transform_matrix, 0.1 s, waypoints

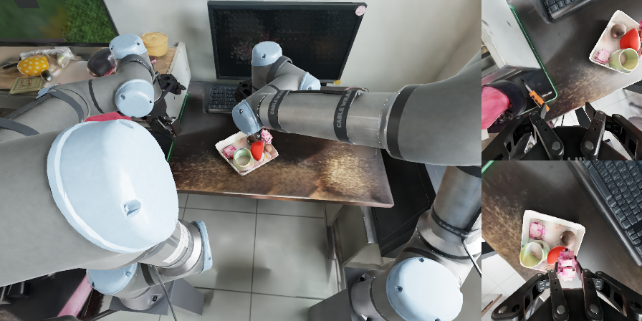R 483 12 100, -1 0 -100, 79 -61 0, 41. L 412 328 158, 0 0 -100, -43 -90 0, 84. Camera -102 11 790, 56 8 -83, 9 -100 -4
right matrix: 0.611 0.791 -0.006 0.483 0.791 -0.611 -0.004 0.012 -0.007 -0.002 -1.000 0.100; gripper: 0.041
left matrix: 0.901 -0.433 0.002 0.412 -0.433 -0.901 0.000 0.328 0.002 -0.001 -1.000 0.158; gripper: 0.084

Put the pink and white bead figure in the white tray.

right matrix: 0.717 0.697 -0.006 0.492 0.697 -0.717 -0.004 0.085 -0.007 -0.002 -1.000 0.102; gripper: 0.000
left matrix: 0.902 -0.433 0.003 0.412 -0.433 -0.902 0.001 0.328 0.002 -0.002 -1.000 0.157
